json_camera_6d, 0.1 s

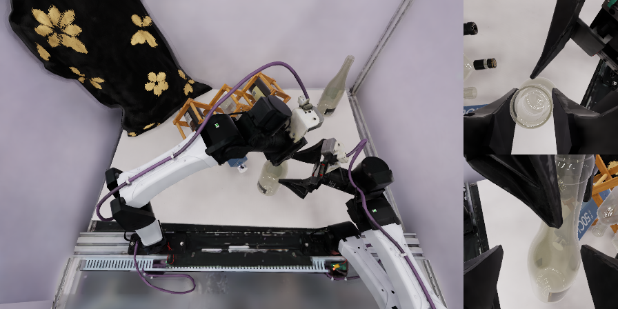R 159 38 630, -92 -33 23, 40 -79 47, 85. L 149 -13 602, 74 0 67, 38 82 -42, 33. Camera 854, -3 -49 -87
{"right": {"position": [0.159, 0.038, 0.630], "rotation": [-0.028, -0.522, -0.852, 0.401, -0.787, 0.469], "gripper": 0.085}, "left": {"position": [0.149, -0.013, 0.602], "rotation": [0.552, -0.567, -0.611, 0.377, 0.824, -0.423], "gripper": 0.033}}

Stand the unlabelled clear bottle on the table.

{"right": {"position": [0.138, 0.012, 0.639], "rotation": [-0.021, -0.487, -0.873, 0.464, -0.778, 0.423], "gripper": 0.085}, "left": {"position": [0.149, -0.013, 0.601], "rotation": [0.553, -0.567, -0.611, 0.382, 0.824, -0.419], "gripper": 0.000}}
